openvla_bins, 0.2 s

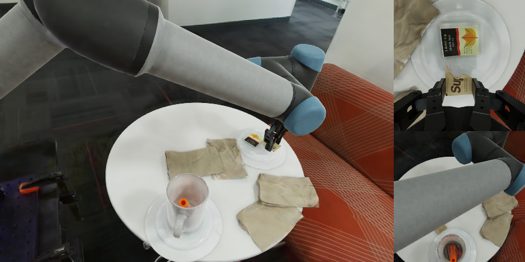R 240 36 763, -7 74 67, 71 -43 55, 39. Camera 577, 8 -74 -67

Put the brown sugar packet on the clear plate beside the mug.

128 129 128 128 129 130 81
